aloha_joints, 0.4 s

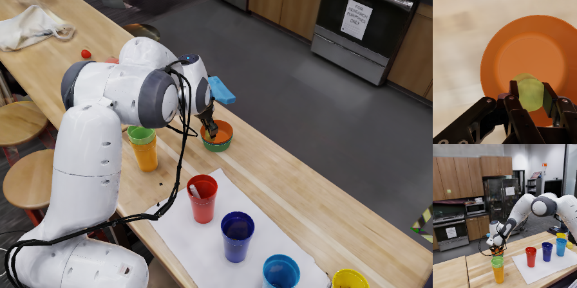R joints 23 35 -4 -106 -13 149 -125, 650 212 64, 20 -8 -98, -41 -91 -1, 32. Camera -75 -370 972, 55 42 -72, 61 -79 0
[0.402, 0.609, -0.069, -1.844, -0.235, 2.601, -2.181, 0.37]

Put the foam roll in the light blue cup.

[0.366, 0.267, -0.085, -2.080, -0.208, 2.454, -2.118, 0.00]
